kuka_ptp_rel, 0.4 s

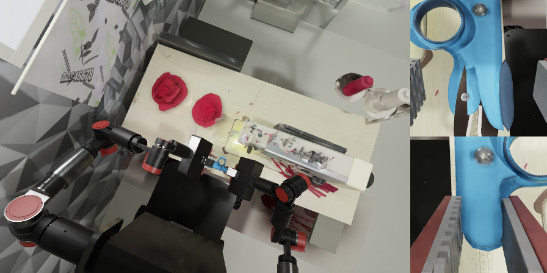R joints 135 -90 -107 -94 49 118 -45, 325 -83 161, 0 50 -86, 100 0 0, 17. L joints -134 -87 162 -111 -46 83 -1, 326 -4 184, 1 -53 -85, -100 -1 -1, 50. Camera 313 15 1044, 12 5 -99, 39 -92 0

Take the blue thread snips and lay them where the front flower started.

R: GRIP(0.0)
L: PTP_REL {A1 5.50, A2 -2.45, A3 -3.33, A4 0.12, A5 4.10, A6 3.90, A7 3.41}
L: GRIP(48.7)
